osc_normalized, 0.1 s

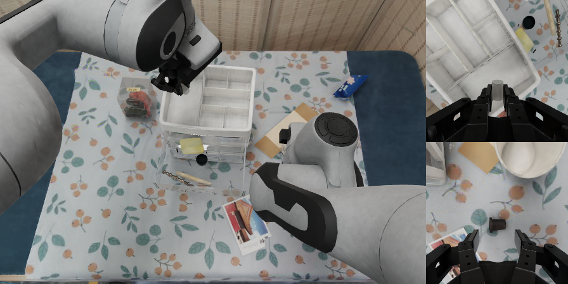R 434 -195 77, 0 5 -100, -9 -99 -5, 50. L 608 55 273, 0 0 -100, -75 66 0, 15. Camera 223 -18 858, 39 1 -92, -1 -100 -1

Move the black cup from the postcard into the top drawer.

[-0.001, 0.002, -0.024, 0.000, 0.000, 0.000, -0.18, -0.045, -0.008, 0.043, -0.004, -0.002, -0.043, 1.00]
